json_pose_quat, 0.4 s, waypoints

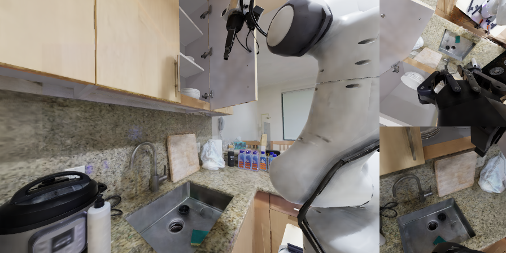R 321 -154 948, 39 -9 -92, -43 86 -27, 37. Camera 39 401 590, 70 -71 1, -71 -70 -2
{"arm": {"position": [0.321, -0.154, 0.948], "rotation": [0.179, -0.245, 0.948, -0.096], "gripper": 0.037}}

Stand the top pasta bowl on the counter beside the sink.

{"arm": {"position": [0.422, -0.188, 0.934], "rotation": [0.211, -0.378, 0.877, -0.210], "gripper": 0.036}}
